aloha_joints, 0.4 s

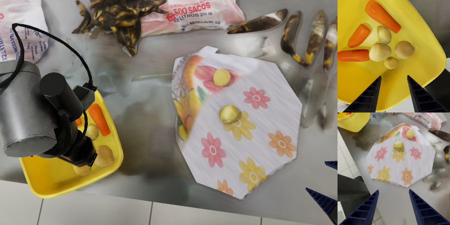R joints 52 -85 -69 -126 -128 65 -135, 285 -293 173, 35 57 -74, 85 -53 0, 61. L joints 63 140 81 -123 116 74 43, 270 181 97, -8 -6 -100, -27 -96 7, 53. Camera 207 -21 838, 24 3 -97, 13 -99 0
[1.100, 2.444, 1.420, -2.144, 2.027, 1.292, 0.746, 0.51, 0.905, -1.488, -1.203, -2.202, -2.242, 1.138, -2.350, 0.59]

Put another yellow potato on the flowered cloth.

[1.140, 2.437, 1.383, -2.184, 1.971, 1.247, 0.720, 0.52, 0.905, -1.488, -1.203, -2.202, -2.242, 1.138, -2.350, 0.60]
